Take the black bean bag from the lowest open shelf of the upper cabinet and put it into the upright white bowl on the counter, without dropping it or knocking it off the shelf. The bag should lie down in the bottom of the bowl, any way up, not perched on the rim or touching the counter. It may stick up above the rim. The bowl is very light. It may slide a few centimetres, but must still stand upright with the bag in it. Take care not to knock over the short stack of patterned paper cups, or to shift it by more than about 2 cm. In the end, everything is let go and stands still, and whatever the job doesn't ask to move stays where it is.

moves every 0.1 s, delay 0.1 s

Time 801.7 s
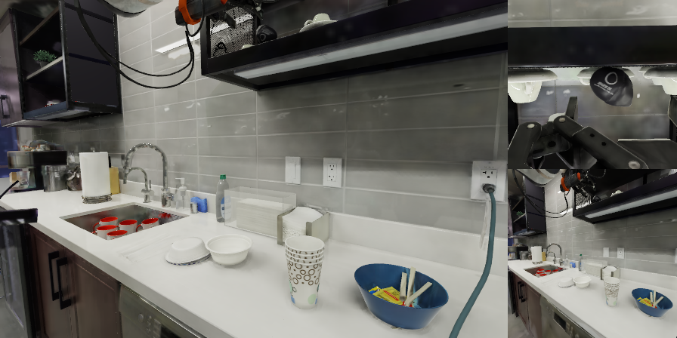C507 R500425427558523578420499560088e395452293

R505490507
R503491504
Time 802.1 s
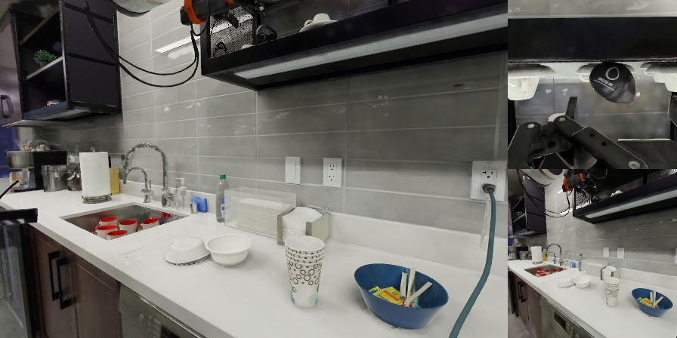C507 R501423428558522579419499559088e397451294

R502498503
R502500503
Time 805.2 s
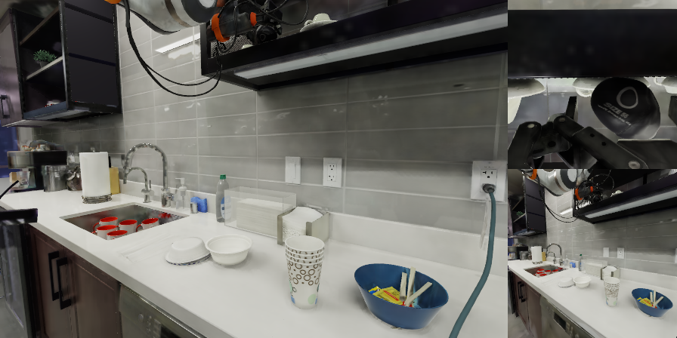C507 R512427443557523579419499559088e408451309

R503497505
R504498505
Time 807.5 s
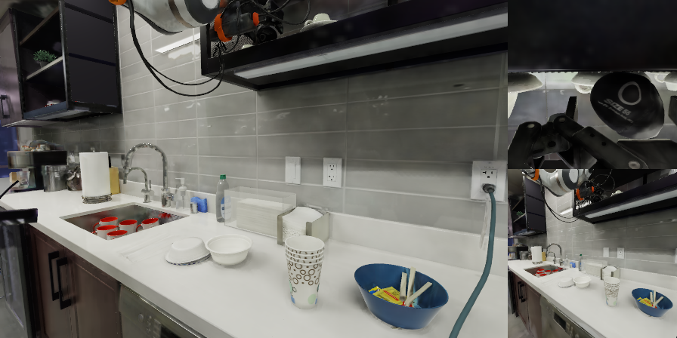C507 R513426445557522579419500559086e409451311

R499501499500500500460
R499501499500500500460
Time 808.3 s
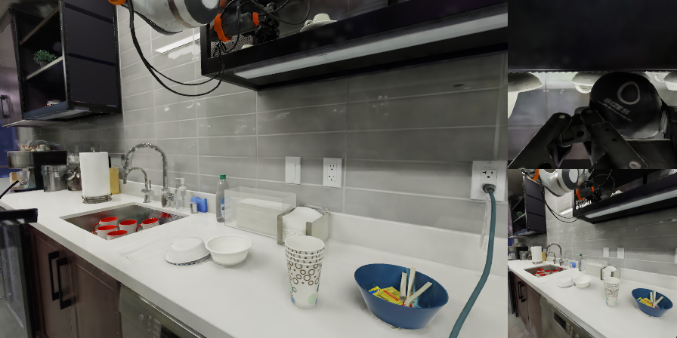C507 R513426445557522579419500559052e409451311

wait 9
R499494499
R498487497
R487482485
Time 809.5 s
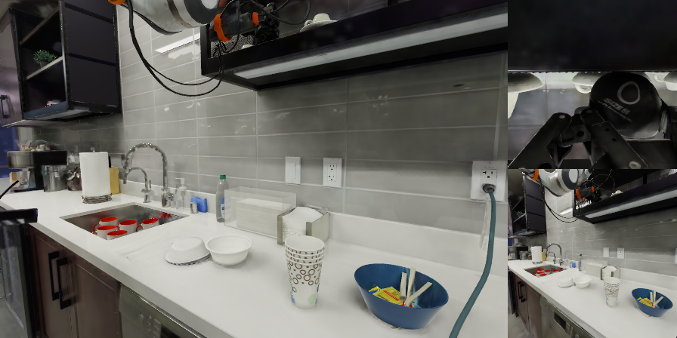C507 R513426444557521579419500559052e409451310

R477479473
R461482455498500501490
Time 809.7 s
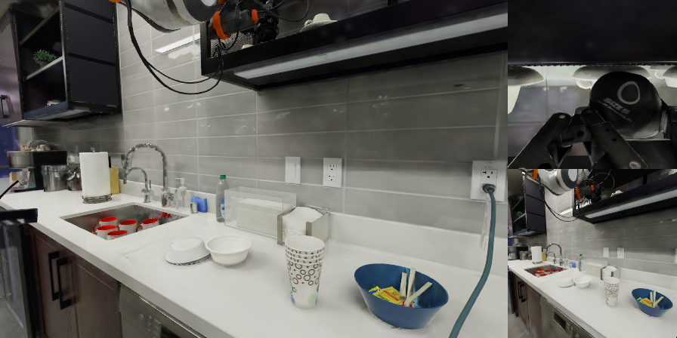C507 R512423442557520579419500558052e407451308

R448490440497501502490
R441514436493501505490
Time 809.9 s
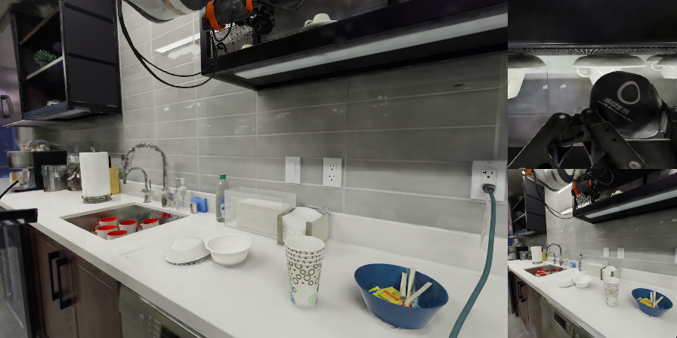C507 R506419436557520580419500558052e403451302

R438536437489501508490
R450565456485502511490
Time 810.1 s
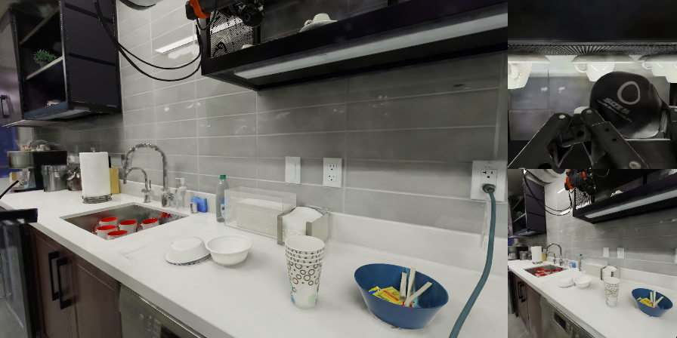C507 R497421427555525579418500557052e396452293

R464583475483503512490
R478594492481503513490
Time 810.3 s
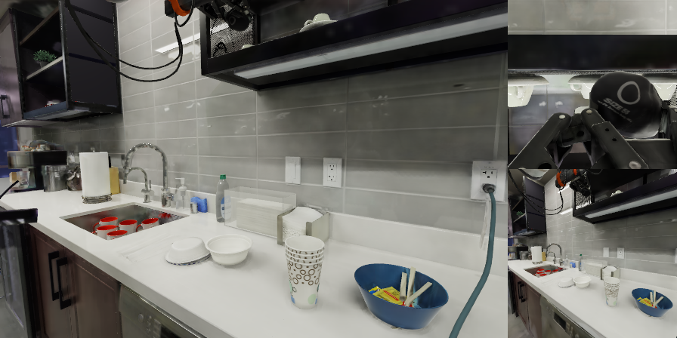C507 R490432422553535577417500556052e391453287

R487597502480504513490
R492594506479504514490
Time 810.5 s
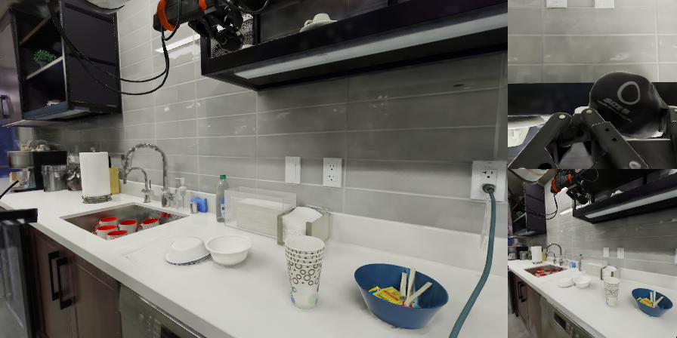C507 R487448422549547573417500556052e389454285

R494590507479504514490
R496586508478504515490
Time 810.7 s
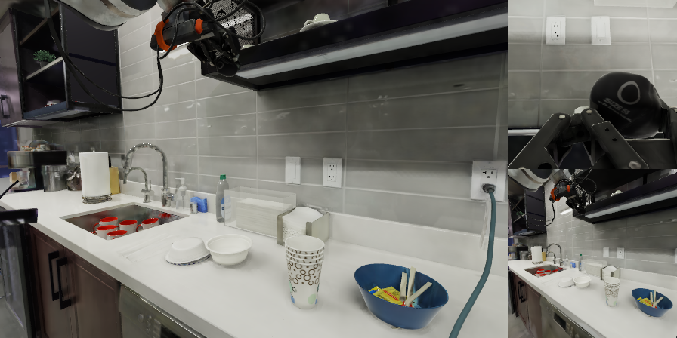C507 R484463423545558568417500556052e389454286

R498585510478504515490
R500585513477505515490
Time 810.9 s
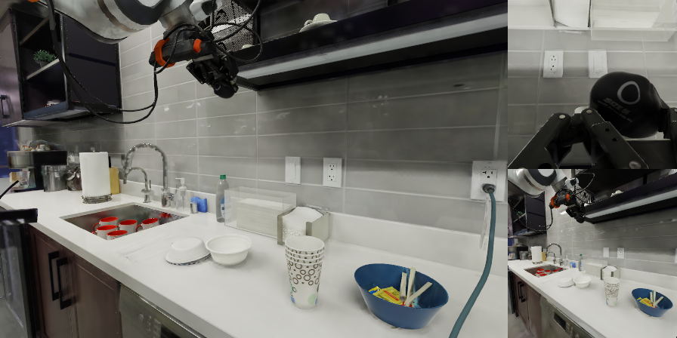C507 R482478424539569561417499555052e390453289

R501585515477505514490
R503584518477505514490
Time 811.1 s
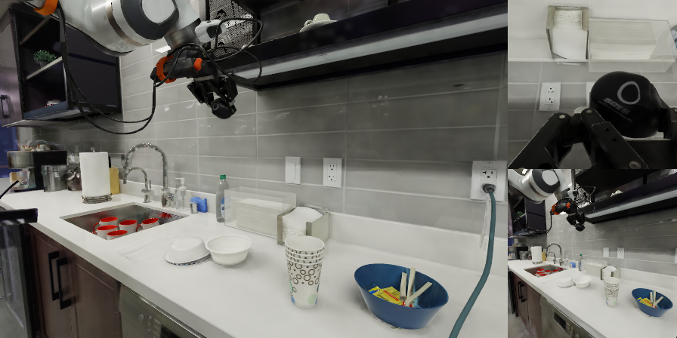C507 R480492425533579552417499556052e393452293

R505583520477504514490
R508581523477504514490
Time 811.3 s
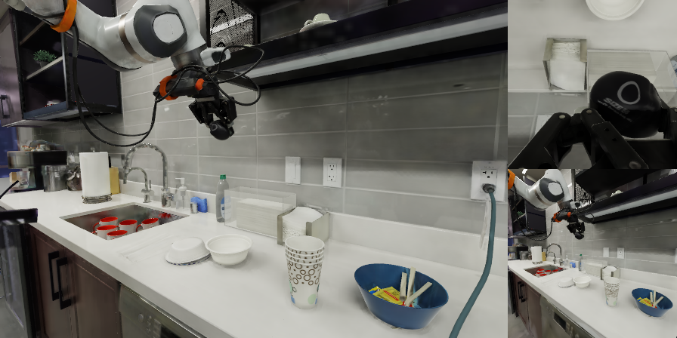C507 R479506426527587542417499556052e397451298

R511580527478504514490
R513580531479504513490
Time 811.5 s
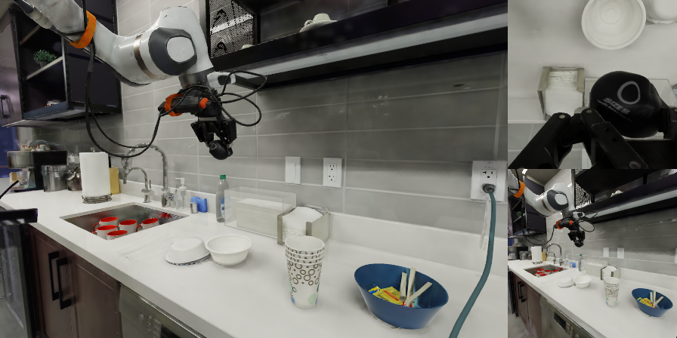C507 R478520428520593532417498555052e402451306

R515580534480504512490
R516580536481504511490
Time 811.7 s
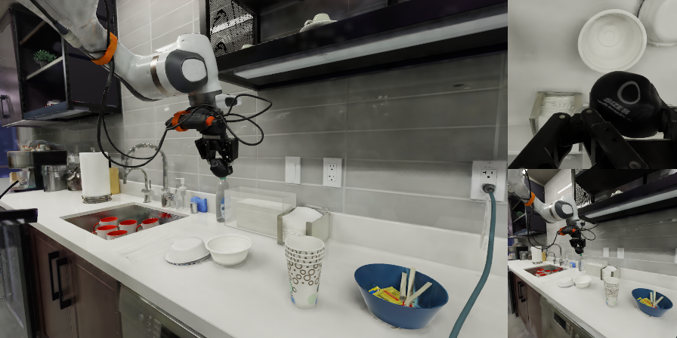C507 R477533431513597522417498555052e408452315

R517579537482504510490
R517573534486504507490
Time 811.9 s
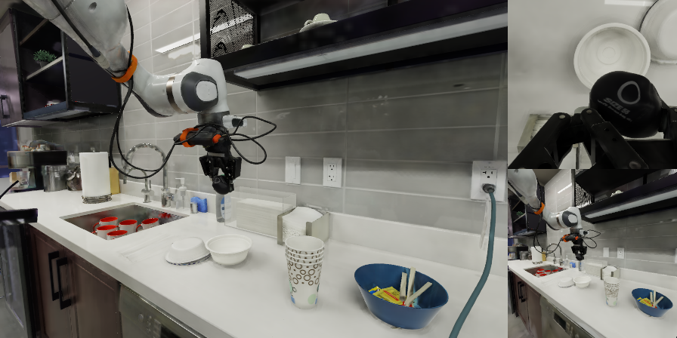C507 R478546434507599514417498556052e415454324

R516567531489504505490
R515554524493504502490
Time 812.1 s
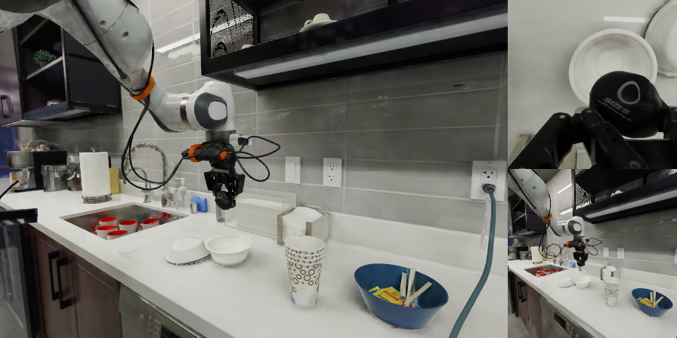C507 R479558437502600508417498556052e421458332

R513544520496504500490
R512529517499504498490
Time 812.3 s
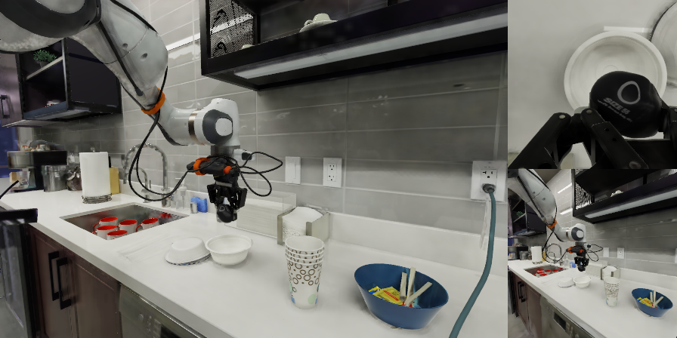C507 R479567439500600504417498556052e425461337

R511519514500504497490
R511507512500504497490
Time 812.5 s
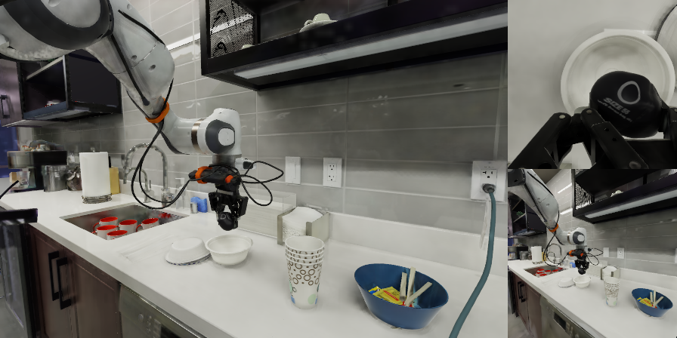C507 R479572440500600504417498556052e426462339

R510501510500504497490
R510497510500504497490
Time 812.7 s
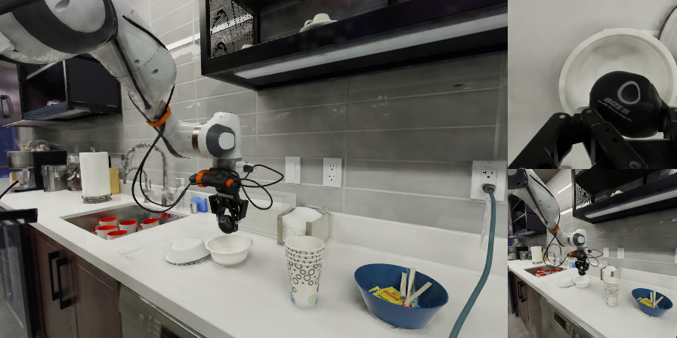C507 R479573440500600504417498556052e427463340

R510496510500504497490
R510496510500504497490
R510497509500504497490
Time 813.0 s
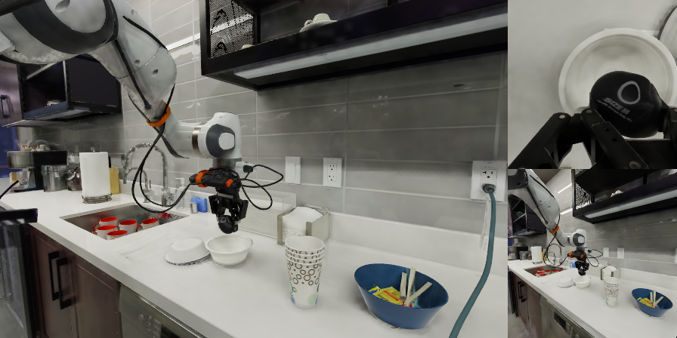C507 R480572440501600504417499556052e427463340

R509498508500503498490
R506500506
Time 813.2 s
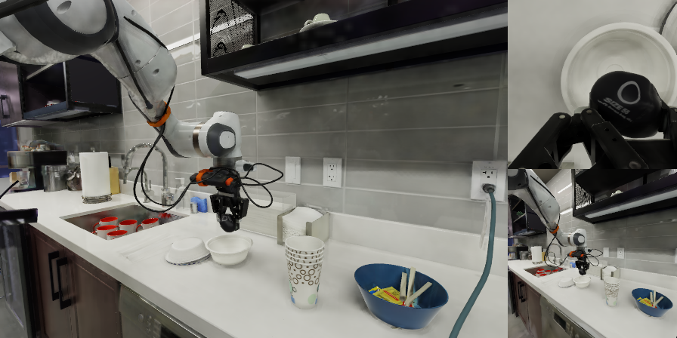C507 R481571442503600504418500558052e427463340

R504501504
R502501501
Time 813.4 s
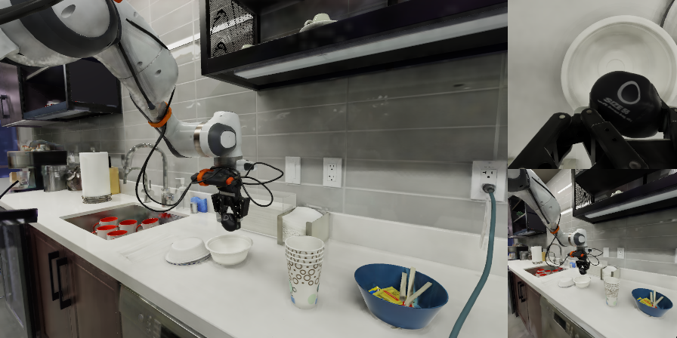C507 R482572443503600504419500559052e428464341

hold
R500499497
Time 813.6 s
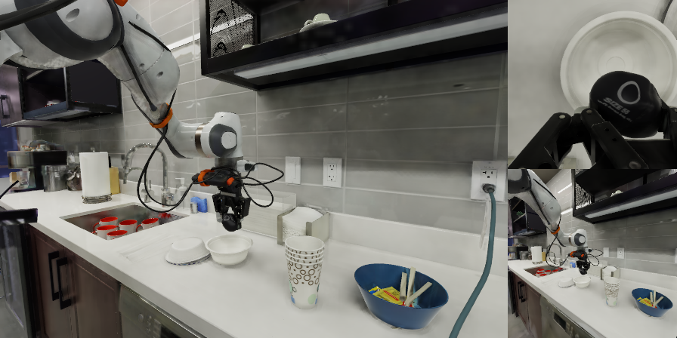C507 R482572443503600504419500559052e428464341

R499499497
R499498497
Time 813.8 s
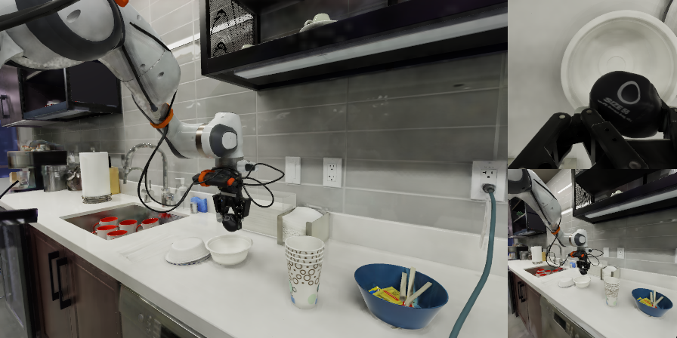C507 R482572443503600504419500559052e428464341

R498499497
R498498498
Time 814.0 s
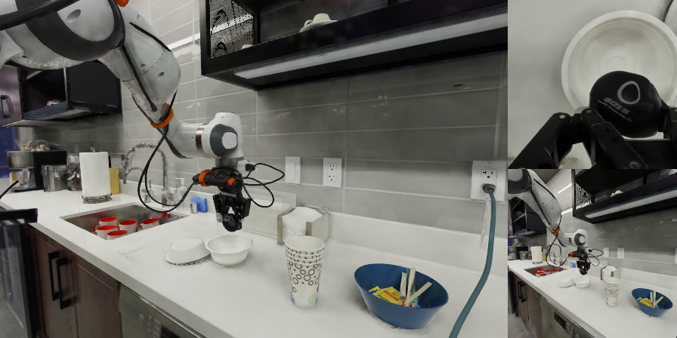C507 R482572443503600504419500559052e428464341

R499498498
R499498498
